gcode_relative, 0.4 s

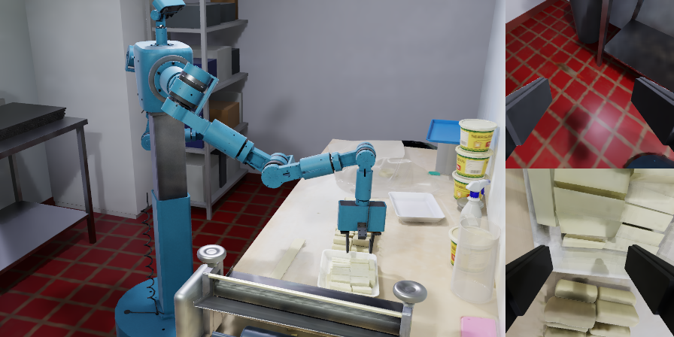R 436 -790 61, 0 0 -100, -91 41 0, 64. L 519 420 -71, 72 1 -69, 0 -100 -1, 72. Base. Head -46 49. Camera -398 -2076 876, 33 88 -34, 94 -35 0

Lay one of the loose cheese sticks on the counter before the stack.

T1 G91 G1 X-3.5 Y-7.1 Z-21.8 A0.1 B0.3 C0.1 S63.9
